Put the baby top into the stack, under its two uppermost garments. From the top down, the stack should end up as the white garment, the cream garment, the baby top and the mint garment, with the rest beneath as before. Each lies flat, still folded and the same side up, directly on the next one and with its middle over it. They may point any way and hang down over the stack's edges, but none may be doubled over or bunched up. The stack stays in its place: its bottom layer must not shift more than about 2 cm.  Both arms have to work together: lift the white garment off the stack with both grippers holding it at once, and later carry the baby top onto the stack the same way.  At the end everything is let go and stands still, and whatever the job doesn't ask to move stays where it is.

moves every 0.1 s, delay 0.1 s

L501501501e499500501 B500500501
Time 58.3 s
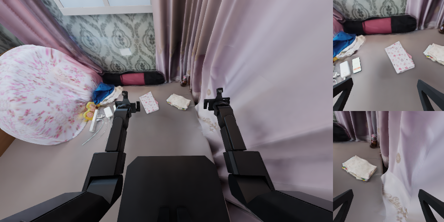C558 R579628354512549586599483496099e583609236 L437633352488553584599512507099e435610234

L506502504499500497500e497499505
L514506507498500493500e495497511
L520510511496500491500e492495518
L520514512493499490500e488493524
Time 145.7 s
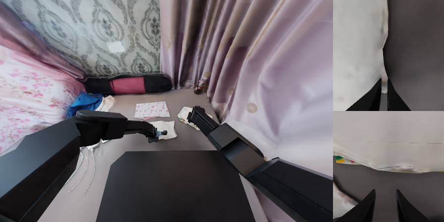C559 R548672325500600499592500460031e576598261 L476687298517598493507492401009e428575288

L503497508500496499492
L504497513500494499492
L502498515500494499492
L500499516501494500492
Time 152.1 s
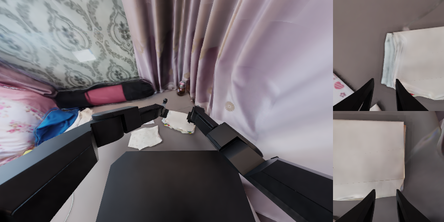C558 R553677325500600498592499461031e582603262 L497675346517593531592497461033e445582289

B508493492
B505496496
L498501500
L498501500
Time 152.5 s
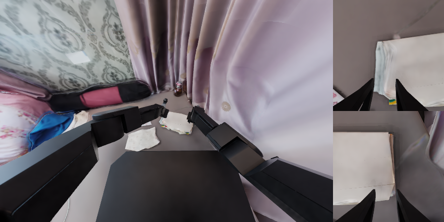C557 R550670329500600498592499461031e579596266 L495668350517593531592496461033e443576293

L498501500
hold
R499512501 L500512499499499500500
R499523503499499501500 L501524499
R498524500497500501500 L498528498
R497519499 L497524496498497501500
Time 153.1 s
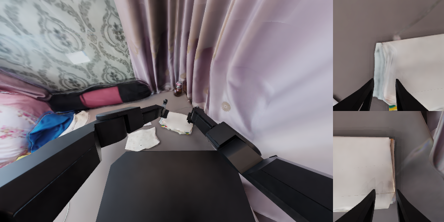C557 R551675330499600499592500462031e578596268 L495673350518593531592495460033e446576293

R497512498 L494515499
R497508498 L494510500
R496505499 L498506500
R495502500 L501504499
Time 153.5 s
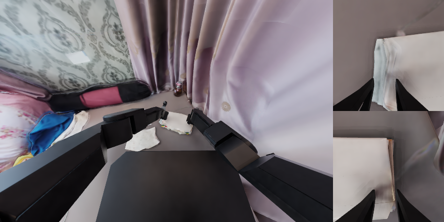C557 R551679330500600497592499461031e575595269 L494677350517594531593496463033e451578293

R495501500500500501494 L502503498500500500493
R495501500500499501494 L501503498500500500493
R495501500500499500489 L502503497499500500489
R496501500500500500493 L501502498499500500493
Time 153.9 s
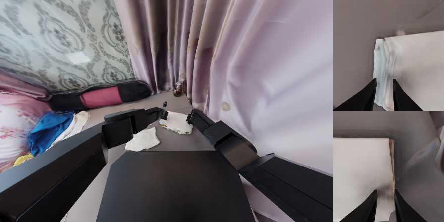C557 R551680330499600497592499462024e575595270 L494678350517594531593496463024e452578293

R497501500500500500489 L501501500500500500489
R499501500500500500493 L499501501500500500493
R501501500500500500484 L498501500500500500485
R502501500500500500488 L498500501500500500489
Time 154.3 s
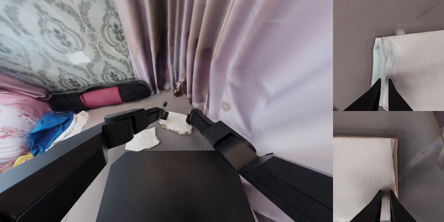C557 R550680330499600497592500462010e575595270 L494678350517594531593496463010e452578292

R503501499500500500492 L499500500500500500492
R503501499500500500492 L499500501500500500492
R503501500500500500492 L499500501500501500492
R503501500
R503501500
R503501500
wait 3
